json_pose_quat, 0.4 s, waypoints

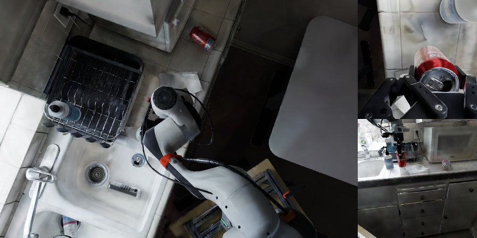R 545 28 122, 0 0 -100, 81 59 1, 65. Camera 411 76 1219, 9 -6 -99, -54 -84 1
{"arm": {"position": [0.545, 0.028, 0.122], "rotation": [0.001, 0.451, 0.892, 0.003], "gripper": 0.065}}

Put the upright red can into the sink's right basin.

{"arm": {"position": [0.542, 0.025, 0.142], "rotation": [0.000, 0.447, 0.894, -0.002]}}
